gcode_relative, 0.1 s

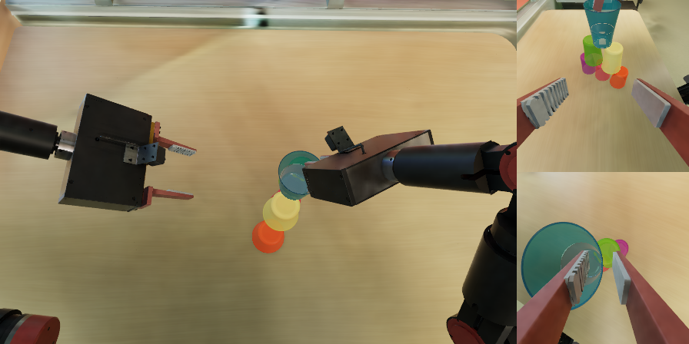R 466 -64 243, 36 30 -88, 43 -89 -14, 24. L 453 158 245, 0 -77 -64, -100 1 -1, 70. Camera 297 60 682, 34 -5 -94, -2 -100 4

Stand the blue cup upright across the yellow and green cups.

T1 G91 G1 X-1.6 Y-1.5 Z8.8 A0.0 B-0.1 C0.1 S24.4
T2 G91 G1 X0.0 Y0.0 Z0.0 A0.0 B0.0 C0.0 S70.0
